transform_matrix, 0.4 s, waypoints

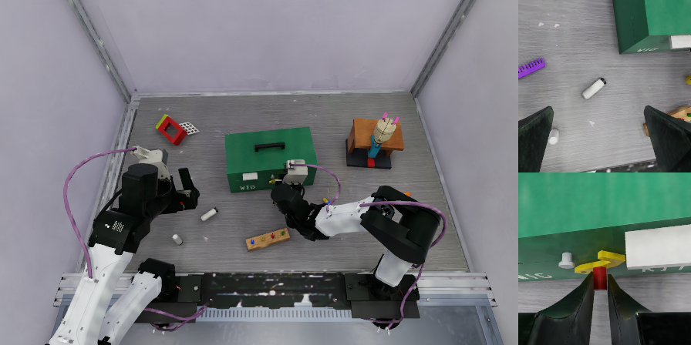R 304 -27 75, 92 16 -35, 9 -97 -21, 13. L 204 242 217, 76 -17 -63, -1 -97 24, 87. Camera -159 17 955, 50 2 -87, 0 -100 -2
right matrix: 0.378 0.089 0.921 0.304 -0.162 -0.974 0.160 -0.027 0.912 -0.210 -0.354 0.075; gripper: 0.013
left matrix: 0.653 -0.015 0.757 0.204 0.172 -0.971 -0.167 0.242 0.738 0.239 -0.631 0.217; gripper: 0.087

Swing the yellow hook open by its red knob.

right matrix: 0.387 0.075 0.919 0.310 -0.443 -0.859 0.257 -0.028 0.809 -0.506 -0.299 0.076; gripper: 0.000
left matrix: 0.652 -0.015 0.758 0.204 0.172 -0.971 -0.167 0.242 0.738 0.240 -0.631 0.217
